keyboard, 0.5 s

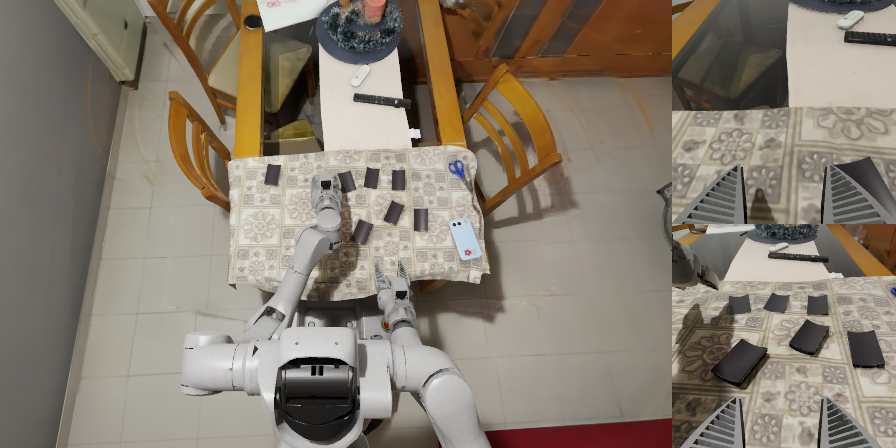R 156 1230 267, -6 57 82, 100 1 7, 64. L -49 1276 589, -7 63 77, 100 2 8, 65. Camera 1333, -1 95 31, 100 1 0

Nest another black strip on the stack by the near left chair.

L> d69 f12 s14 q5 z2
